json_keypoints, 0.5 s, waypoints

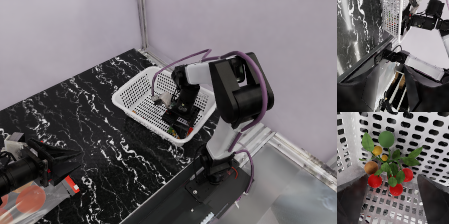R 185 -354 28, 5 24 -97, 39 -90 -20, 79. L 238 13 188, 20 -88 -43, 11 -42 90, 40. Camera -126 2 698, 48 -42 -77, -66 -75 0
{"right": {"points": [178.8, -382.1, 144.8, 166.0, -309.1, 38.3, 204.2, -398.2, 18.6]}, "left": {"points": [214.1, 118.6, 239.3, 241.7, 0.5, 214.9, 235.2, 25.6, 160.5]}}

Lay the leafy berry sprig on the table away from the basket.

{"right": {"points": [180.4, -380.5, 142.7, 173.5, -323.9, 33.0, 196.2, -377.5, 20.1]}, "left": {"points": [214.3, 118.4, 239.5, 242.0, 0.3, 215.1, 235.5, 25.5, 160.6]}}
